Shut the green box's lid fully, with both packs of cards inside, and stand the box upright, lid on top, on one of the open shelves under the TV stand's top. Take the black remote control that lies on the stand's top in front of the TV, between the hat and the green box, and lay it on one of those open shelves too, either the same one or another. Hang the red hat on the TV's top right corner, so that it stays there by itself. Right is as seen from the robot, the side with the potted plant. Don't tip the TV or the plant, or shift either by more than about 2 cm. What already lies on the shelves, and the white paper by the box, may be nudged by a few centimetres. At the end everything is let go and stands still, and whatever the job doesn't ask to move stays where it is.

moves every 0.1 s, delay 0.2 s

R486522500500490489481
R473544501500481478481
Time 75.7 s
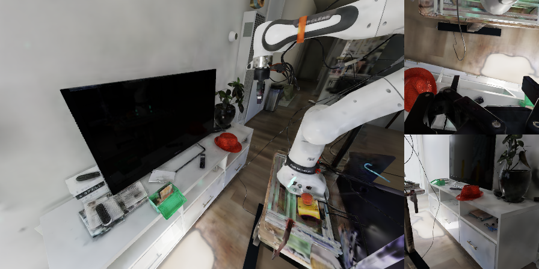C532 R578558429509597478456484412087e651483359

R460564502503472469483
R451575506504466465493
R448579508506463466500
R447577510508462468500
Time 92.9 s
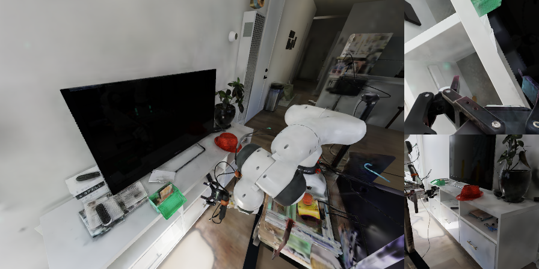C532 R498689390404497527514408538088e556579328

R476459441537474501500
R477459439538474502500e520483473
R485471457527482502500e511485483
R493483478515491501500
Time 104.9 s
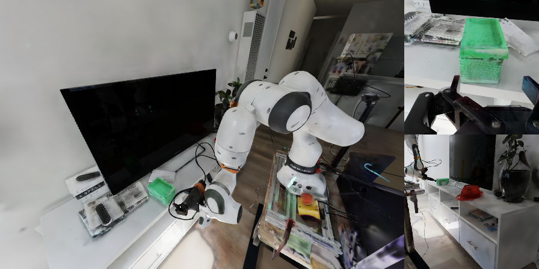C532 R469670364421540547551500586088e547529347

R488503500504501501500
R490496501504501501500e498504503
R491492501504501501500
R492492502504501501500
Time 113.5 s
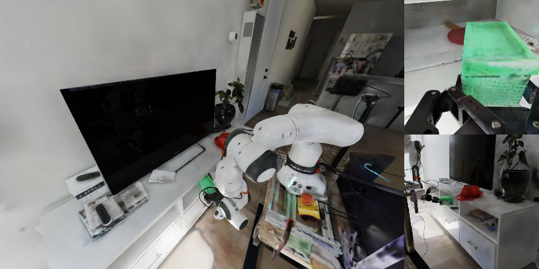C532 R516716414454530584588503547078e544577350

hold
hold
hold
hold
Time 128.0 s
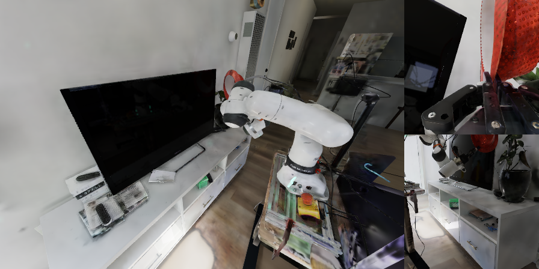C532 R566580532451444567586481547007e544549407

R463459559484483488494
R459465561483485481494e501522508
R465477545488489485494e499526504
R469490528493492490494
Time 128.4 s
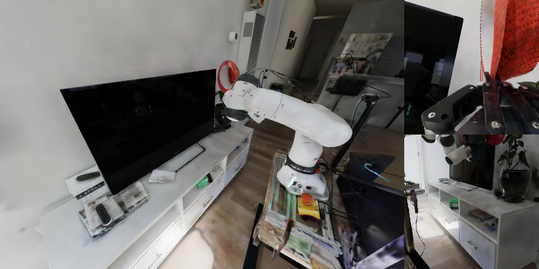C532 R560566547436459565575483563007e546545411

R471506513496494493494
R474513508497495495494
R477509506498496497494
R478503506498496498494
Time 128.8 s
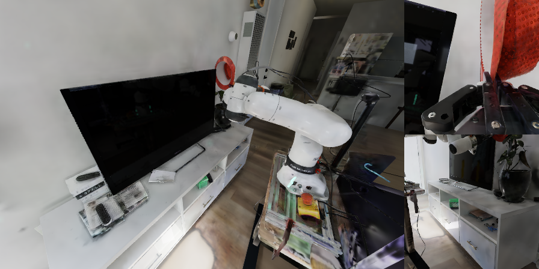C532 R558562553431468565572481567007e546547412

R481499506499497499494
R487496504
R493497501
R498498499
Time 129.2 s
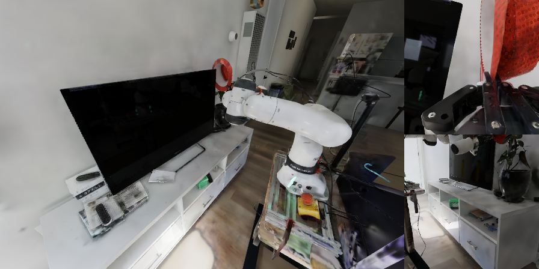C532 R553564555428470563569481570007e546550412

R501499498
R502499498
R502499498
R502499498
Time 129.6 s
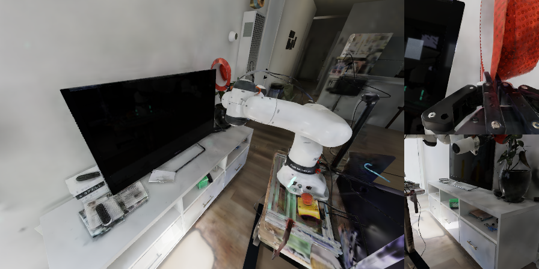C532 R552564555428470563569481570007e546551412

R502499498
R502499498
R502499498
R501498498
R501498498
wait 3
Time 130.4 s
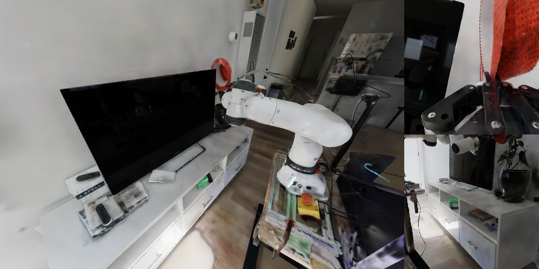C532 R553563554428470563569481570007e546551411

hold
R492502491500499499494
R483505481499499498494
R477508474499499497494e485518468
R475510470499499496494e484523462
R478512472499500496494
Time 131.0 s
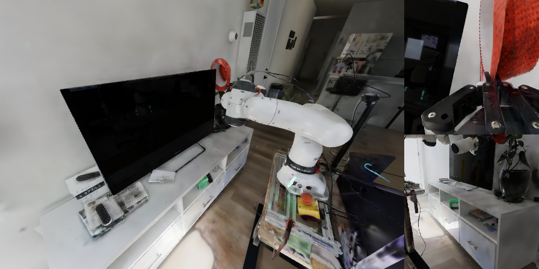C532 R549564551428471562569481570007e544552408

R481514476499500496494
R487513483500500497494
R491512488e495519484
R495513493e497518490
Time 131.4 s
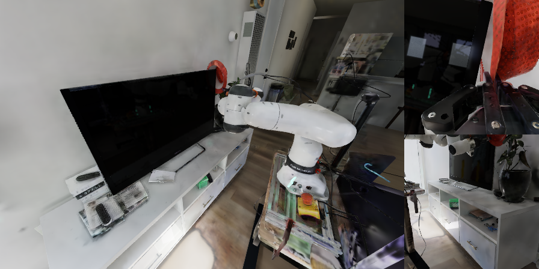C532 R543567544427472563568480571007e541554399

R497516495
R498514497
R499510499
R499507500
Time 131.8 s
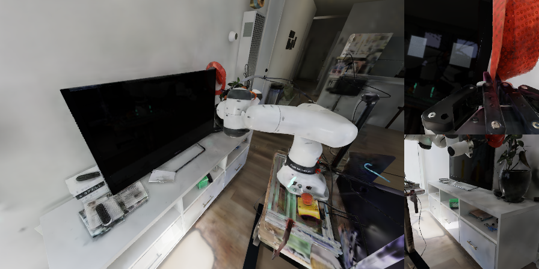C532 R541569541427472563568480570007e539557395

R499505500
R499504500
R499504500
R499504500
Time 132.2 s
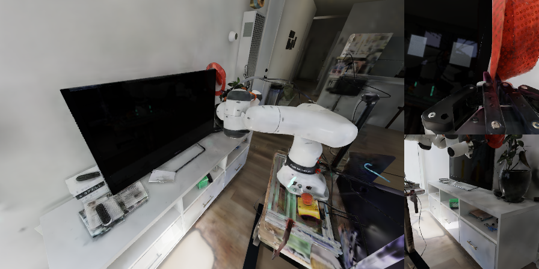C532 R541570541427472563568479570007e539558395

R499504501
R499504501
R499504501
R499504501
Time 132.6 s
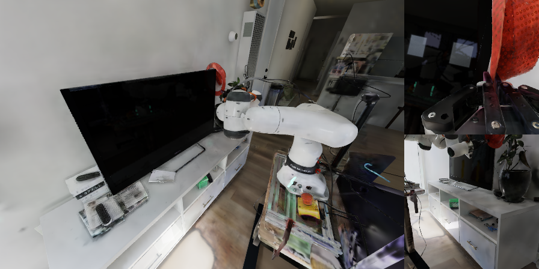C532 R541570541427472563568479570007e539559395

R499504501
R499503501
R499503501
R499503501499500499520
R499503501499500499520
R499503501499499499519
R500499501500499500510
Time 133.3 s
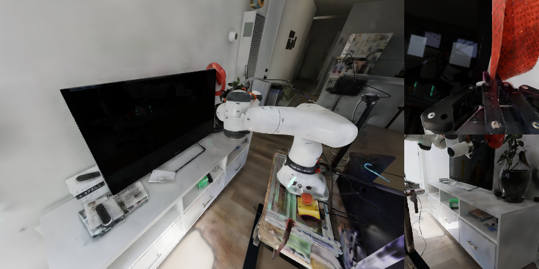C532 R541571541427473563568479570017e539559395

R500495501
R501493501
R501493501
R501493501
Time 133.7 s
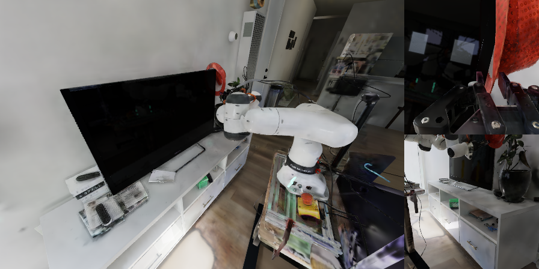C532 R540573541426474562567479571027e539561395

R501493501
R501494501
R501496500
R501498500
R506501496500500501510
